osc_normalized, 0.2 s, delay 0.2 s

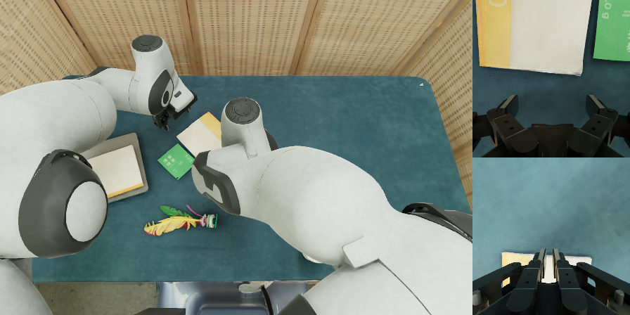R 509 -5 53, 3 3 -100, -74 67 0, 10. L 675 195 39, -2 -2 -100, -75 66 1, 85. Camera 211 0 851, 37 0 -93, 1 -100 1

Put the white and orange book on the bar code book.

[0.000, -0.006, -0.004, 0.000, 0.001, -0.023, 0.76, 0.013, -0.033, -0.015, 0.000, -0.006, -0.023, -1.00]
